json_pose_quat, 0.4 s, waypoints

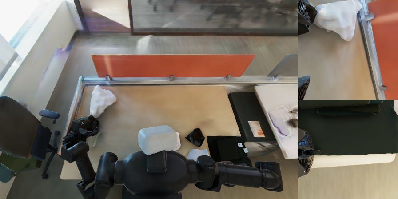R 80 -567 22, 2 -38 -93, -100 2 -3, 9. L 383 440 258, 76 -32 -57, -40 -92 -1, 92. Camera -134 37 1366, 55 -1 -83, -1 -100 1
{"right": {"position": [0.080, -0.567, 0.022], "rotation": [0.126, 0.686, -0.702, 0.145], "gripper": 0.009}, "left": {"position": [0.383, 0.440, 0.258], "rotation": [0.090, 0.865, -0.184, 0.457], "gripper": 0.092}}

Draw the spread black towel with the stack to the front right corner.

{"right": {"position": [0.078, -0.566, 0.021], "rotation": [0.127, 0.687, -0.701, 0.144], "gripper": 0.000}}
